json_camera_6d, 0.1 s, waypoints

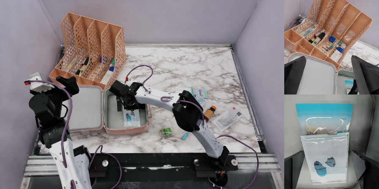R -60 69 1037, -3 10 99, 100 -9 4, 88. L -320 -50 785, -13 -83 54, 91 -32 -27, 89. Camera 968, 1 -50 -87
{"right": {"position": [-0.060, 0.069, 1.037], "rotation": [-0.088, -0.992, 0.095, 0.996, -0.085, 0.038], "gripper": 0.088}, "left": {"position": [-0.320, -0.050, 0.785], "rotation": [-0.397, -0.460, -0.794, 0.909, -0.318, -0.271], "gripper": 0.089}}

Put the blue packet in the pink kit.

{"right": {"position": [-0.056, 0.026, 0.968], "rotation": [-0.087, -0.992, 0.090, 0.995, -0.082, 0.050], "gripper": 0.089}, "left": {"position": [-0.320, -0.050, 0.785], "rotation": [-0.397, -0.464, -0.791, 0.910, -0.308, -0.276], "gripper": 0.089}}
